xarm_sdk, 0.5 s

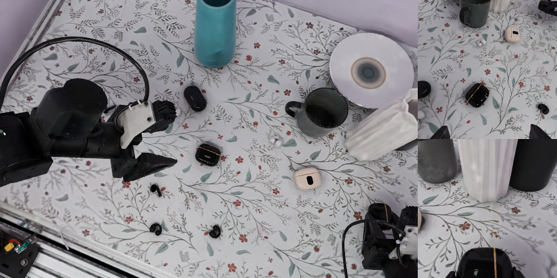R 341 -318 64, 82 28 -50, 33 -95 0, 46. L 300 112 178, 39 -69 -62, -80 -58 15, 66. Camera 185 -14 757, 25 10 -96, 37 -93 0
right.set_servo_cartesian([341.2, -318.4, 64.5, 179.5, -59.7, 19.5])
right.set_gripper_position(416)
left.set_servo_cartesian([300.2, 112.4, 178.1, 166.3, -50.7, -43.2])
left.set_gripper_position(605)

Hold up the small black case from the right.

right.set_servo_cartesian([347.4, -298.7, 68.1, 178.7, -61.7, 51.7])
right.set_gripper_position(376)
left.set_servo_cartesian([278.5, 123.5, 242.1, 173.5, -64.9, -77.2])
